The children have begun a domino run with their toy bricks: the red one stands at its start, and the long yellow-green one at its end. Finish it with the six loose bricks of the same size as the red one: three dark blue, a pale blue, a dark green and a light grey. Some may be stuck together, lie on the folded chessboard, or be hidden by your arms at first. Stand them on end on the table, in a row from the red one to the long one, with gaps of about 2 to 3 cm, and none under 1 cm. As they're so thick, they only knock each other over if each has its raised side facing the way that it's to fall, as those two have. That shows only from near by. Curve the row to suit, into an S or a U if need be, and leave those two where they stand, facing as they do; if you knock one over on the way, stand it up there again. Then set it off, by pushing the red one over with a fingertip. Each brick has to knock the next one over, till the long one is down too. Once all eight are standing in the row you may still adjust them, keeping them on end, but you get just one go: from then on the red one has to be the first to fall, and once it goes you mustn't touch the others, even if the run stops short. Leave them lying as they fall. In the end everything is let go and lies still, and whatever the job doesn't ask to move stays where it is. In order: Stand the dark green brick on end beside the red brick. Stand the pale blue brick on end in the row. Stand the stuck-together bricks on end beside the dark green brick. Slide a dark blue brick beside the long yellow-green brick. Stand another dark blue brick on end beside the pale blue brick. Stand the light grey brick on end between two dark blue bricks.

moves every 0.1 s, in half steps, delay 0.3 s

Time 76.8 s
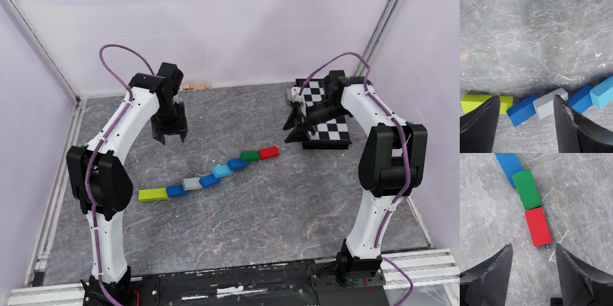C558 R538677377415552500500501600044 L453679375496596528599499516049

done
